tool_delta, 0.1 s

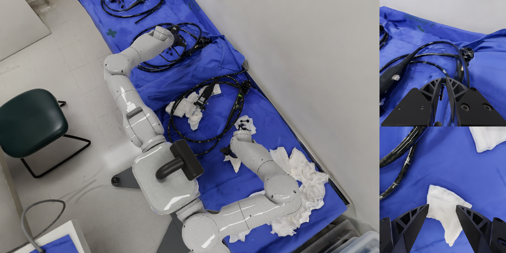R 225 1269 264, -1 100 1, 100 1 -4, 52. L -55 1193 930, 35 76 54, 85 -1 -53, 16. Camera 1301, 0 95 32, 100 0 0

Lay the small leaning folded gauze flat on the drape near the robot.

R498502513499499499467 L499561488494500508484
